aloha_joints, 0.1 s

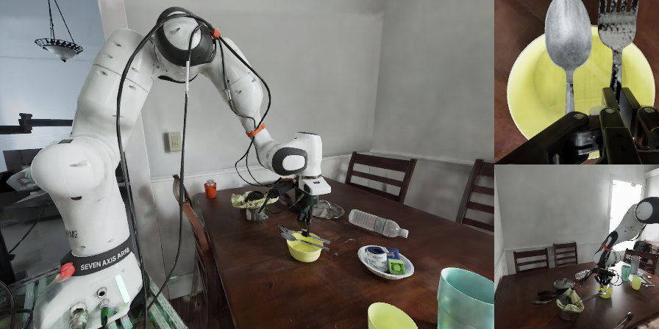R joints -18 28 -7 -121 7 149 47, 523 -247 68, 0 0 -100, 97 23 0, 10. Camera -48 -542 458, 69 69 -22, 70 -71 -4
[-0.317, 0.489, -0.117, -2.108, 0.129, 2.600, 0.824, 0.11]

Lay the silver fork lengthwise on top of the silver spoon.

[-0.342, 0.429, -0.123, -2.130, 0.131, 2.561, 0.791, 0.00]
